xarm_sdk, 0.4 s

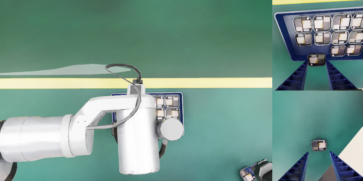R 129 -315 48, 0 0 -100, -87 -49 0, 54. L 262 9 54, 0 0 -100, -2 -100 0, 44. Camera 300 5 709, 11 1 -99, 0 -100 -1
right.set_servo_cartesian([129.2, -314.9, 47.5, -179.8, -0.2, -60.7])
right.set_gripper_position(443)
left.set_servo_cartesian([262.4, 9.1, 53.6, -180.0, 0.1, -1.0])
left.set_gripper_position(360)

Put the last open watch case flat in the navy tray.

right.set_servo_cartesian([129.4, -316.0, 47.9, -179.8, -0.3, -60.7])
right.set_gripper_position(451)
left.set_servo_cartesian([268.7, -1.6, 53.1, -180.1, 0.2, -0.5])
left.set_gripper_position(260)
